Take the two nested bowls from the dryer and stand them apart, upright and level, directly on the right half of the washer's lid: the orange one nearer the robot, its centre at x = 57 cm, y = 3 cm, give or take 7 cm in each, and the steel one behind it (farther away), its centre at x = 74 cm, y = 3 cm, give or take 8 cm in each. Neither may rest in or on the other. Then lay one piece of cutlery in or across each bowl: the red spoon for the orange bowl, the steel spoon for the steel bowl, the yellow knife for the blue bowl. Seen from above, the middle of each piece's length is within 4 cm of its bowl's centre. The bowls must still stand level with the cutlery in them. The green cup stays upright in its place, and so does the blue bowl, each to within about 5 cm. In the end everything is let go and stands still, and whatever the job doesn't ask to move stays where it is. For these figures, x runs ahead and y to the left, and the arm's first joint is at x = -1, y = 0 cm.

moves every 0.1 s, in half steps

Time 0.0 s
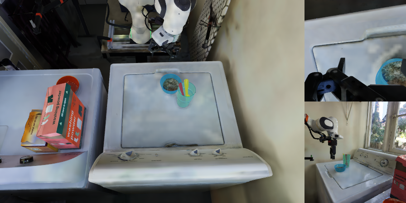C563 R510704418481598506597520487089e484609524

R470500493499500498460
R439502486499500496460
R388502475498498491460
R347502469496498488460
R325502466493496485471
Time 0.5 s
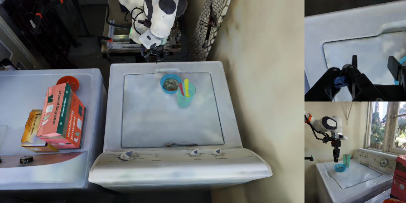C563 R498704415483598507598518487054e483609524

R319500468492496483481
R324500472492496483491
R328498471492496483500
R332498468492496483500
R334502461492496483500
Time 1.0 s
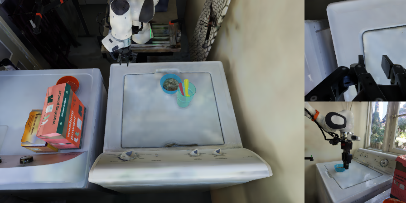C563 R459705409493600503599508488035e477609522

R333504454492496483500
R330504447492496483500
R326502442493496485500
R324502439495496484500
R322502436495496484500
